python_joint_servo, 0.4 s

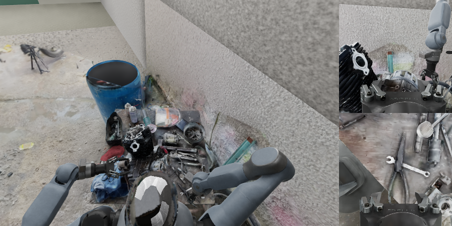R joints -111 -51 48 138 116 -31 24, 228 -201 55, 0 0 -100, 80 -60 0, 74. L joints 127 -30 -91 -125 -64 7 63, 291 194 309, 33 -91 -24, -94 -35 3, 77. Camera -77 -37 1197, 66 3 -75, 9 -100 3
right.servo_j([-1.934, -0.891, 0.838, 2.413, 2.023, -0.540, 0.418])
right.gripper.move(0.074)
left.servo_j([2.212, -0.526, -1.596, -2.181, -1.119, 0.123, 1.095])
left.gripper.move(0.077)

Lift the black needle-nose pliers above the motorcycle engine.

right.servo_j([-2.010, -0.913, 0.844, 2.383, 1.994, -0.505, 0.435])
right.gripper.move(0.073)
left.servo_j([2.211, -0.524, -1.595, -2.180, -1.119, 0.123, 1.094])
